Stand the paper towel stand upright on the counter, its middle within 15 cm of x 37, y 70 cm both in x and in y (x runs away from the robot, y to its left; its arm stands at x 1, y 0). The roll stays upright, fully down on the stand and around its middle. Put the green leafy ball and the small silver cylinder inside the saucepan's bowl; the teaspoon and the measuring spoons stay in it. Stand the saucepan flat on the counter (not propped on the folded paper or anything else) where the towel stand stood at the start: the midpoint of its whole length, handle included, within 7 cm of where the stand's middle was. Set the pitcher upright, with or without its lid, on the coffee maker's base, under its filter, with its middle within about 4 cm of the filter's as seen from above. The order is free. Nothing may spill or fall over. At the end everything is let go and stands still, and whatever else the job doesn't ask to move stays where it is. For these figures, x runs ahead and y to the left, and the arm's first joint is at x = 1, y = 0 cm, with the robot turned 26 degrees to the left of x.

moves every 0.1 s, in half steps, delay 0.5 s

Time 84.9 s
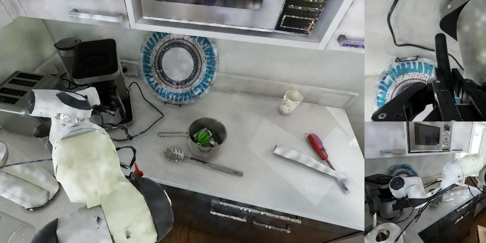C550 R431659403542569559416505555019e470591268

R500526534
R500526534
R500526534
R500526534
R500526534
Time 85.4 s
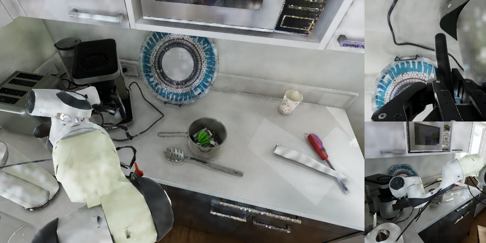C550 R431659403542569559416506554019e470592268

R500526534
R500526532500498503490
R498528528
R499528523504498502490
R499530516506498501490
R499532508509500499490
R497534502510500498490
R497536500509500499490
R498536494507498500490
R497532492
R497530492
R497530495
R499528498
R499528506
